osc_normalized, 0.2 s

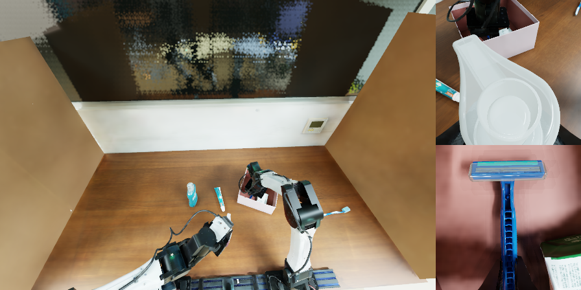R 399 -180 21, 22 -3 -97, -62 -78 -11, 9. L 159 4 202, 57 -66 -50, -76 -65 0, 43. Camera -64 55 897, 70 -4 -71, -5 -100 1

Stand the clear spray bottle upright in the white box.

[0.000, 0.000, 0.000, 0.000, 0.000, 0.000, 0.91, 0.004, -0.001, 0.024, -0.011, -0.008, 0.000, 0.22]
